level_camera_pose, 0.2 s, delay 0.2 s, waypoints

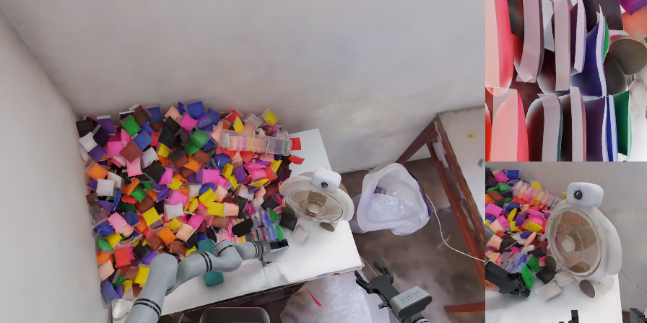R 398 1094 180, -32 56 76, 92 -1 39, 64. L 176 1285 306, 66 71 26, 70 -70 14, 0. Camera 1300, 1 89 45, 100 -1 0
R599773295468556576592499539064 L544821326566571526570430514000

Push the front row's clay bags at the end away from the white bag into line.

L544821329567571522568429519000
